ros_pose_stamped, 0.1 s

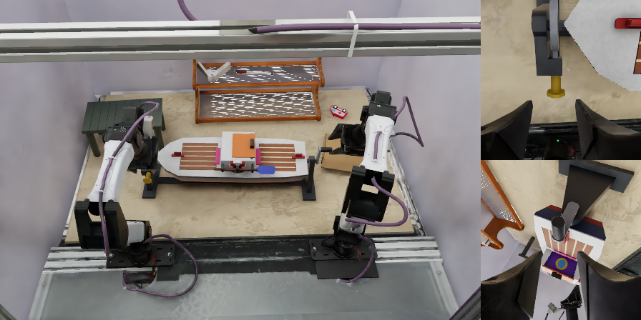R 246 -291 217, 42 24 -88, -91 4 -42, 45. L 211 293 174, 50 -2 -87, -5 -100 -1, 49. Camera -638 29 1172, 66 -2 -75, -4 -100 0
right_pose: {position: {x: 0.2459, y: -0.2914, z: 0.2170}, orientation: {x: -0.690, y: 0.679, z: -0.068, w: 0.239}}
right_gripper: {position: 0.0447}
left_pose: {position: {x: 0.2108, y: 0.2934, z: 0.1739}, orientation: {x: 0.966, y: -0.026, z: 0.258, w: 0.002}}
left_gripper: {position: 0.0494}

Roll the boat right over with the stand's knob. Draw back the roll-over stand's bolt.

right_pose: {position: {x: 0.2522, y: -0.2892, z: 0.2047}, orientation: {x: -0.690, y: 0.681, z: -0.068, w: 0.236}}
right_gripper: {position: 0.0449}
left_pose: {position: {x: 0.2116, y: 0.2923, z: 0.1606}, orientation: {x: 0.966, y: -0.021, z: 0.259, w: 0.001}}
left_gripper: {position: 0.0502}
